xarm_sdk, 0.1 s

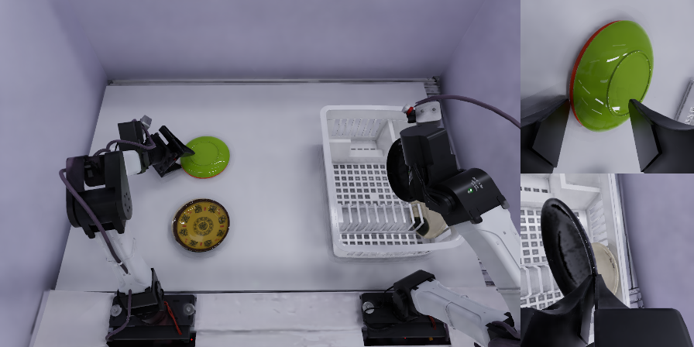R 244 -309 298, 76 -35 -54, -12 -90 42, 5. L 430 272 35, 62 -41 -67, 30 -67 68, 62. Camera -161 48 968, 50 -1 -87, -1 -100 0
right.set_servo_cartesian([244.2, -309.3, 297.8, 142.2, -47.0, 21.8])
right.set_gripper_position(47)
left.set_servo_cartesian([430.3, 272.1, 35.4, 134.6, -16.7, 40.5])
left.set_gripper_position(577)

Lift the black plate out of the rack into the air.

right.set_servo_cartesian([240.2, -313.8, 309.4, 141.2, -48.4, 20.5])
right.set_gripper_position(0)
left.set_servo_cartesian([429.5, 275.6, 36.6, 137.6, -18.0, 39.6])
left.set_gripper_position(579)
